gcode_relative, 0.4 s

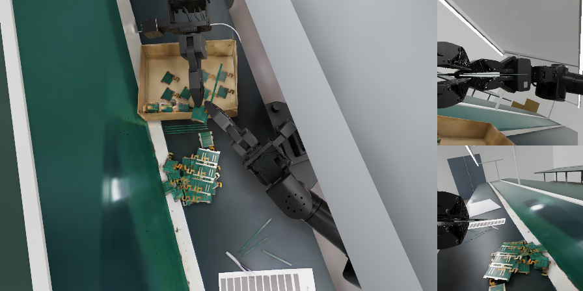R 342 -111 243, 22 89 -39, -23 -34 -91, 3. L 317 -97 246, 46 -87 21, -24 -34 -91, 12. Camera 356 117 766, -6 -19 -98, -95 30 0

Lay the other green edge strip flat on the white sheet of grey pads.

T1 G91 G1 X0.0 Y0.0 Z0.0 A0.0 B0.0 C0.0 S0.0
T2 G91 G1 X-5.0 Y-7.5 Z4.3 A-0.1 B-0.1 C0.1 S0.0
